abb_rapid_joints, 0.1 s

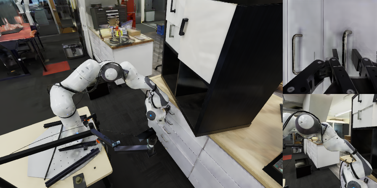R joints -2 54 -18 -96 124 135 -36, 742 -146 32, 78 31 -55, 58 -1 81, 30. Camera 92 -775 919, 40 67 -62, 86 -51 -1
MoveAbsJ [-1.5,54.5,-18.3,-96.2,123.8,134.9,-36.3], vmax, fine, tool0;
g_MoveTo 30.2;

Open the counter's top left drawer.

MoveAbsJ [-0.7,53.3,-18.5,-97.6,122.8,136.4,-34.7], vmax, fine, tool0;
g_MoveTo 30.4;
